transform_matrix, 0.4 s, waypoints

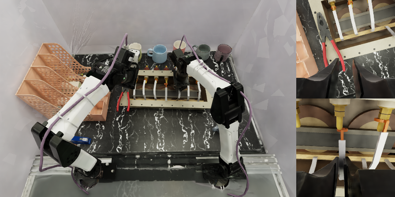R 412 -118 94, 27 -2 -96, 1 -100 2, 10. L 343 125 249, 62 -19 -76, -29 -96 0, 22. Camera -94 31 847, 51 2 -86, 1 -100 -2
right matrix: 0.963 0.007 0.268 0.412 0.012 -1.000 -0.017 -0.118 0.268 0.019 -0.963 0.094; gripper: 0.010
left matrix: 0.729 -0.293 0.619 0.343 -0.225 -0.956 -0.187 0.125 0.647 -0.003 -0.763 0.249; gripper: 0.022

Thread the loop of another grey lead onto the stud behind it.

right matrix: 0.924 -0.005 0.383 0.440 -0.003 -1.000 -0.005 -0.114 0.383 0.004 -0.924 0.092; gripper: 0.000
left matrix: 0.729 -0.294 0.619 0.343 -0.226 -0.956 -0.187 0.125 0.647 -0.004 -0.763 0.249; gripper: 0.023
